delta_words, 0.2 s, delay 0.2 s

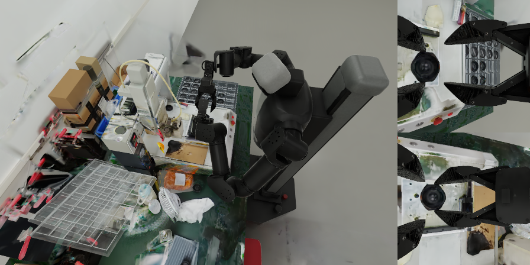R 36 909 770, -9 88 -46, -98 0 19, 63. L 35 940 735, 15 67 73, 98 0 -20, 51. Camera 1201, 0 83 56, 100 0 0

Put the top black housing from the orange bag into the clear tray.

R right 0 tipaway 0 open 1 L left 3 near 1 tipaway 0 close 11
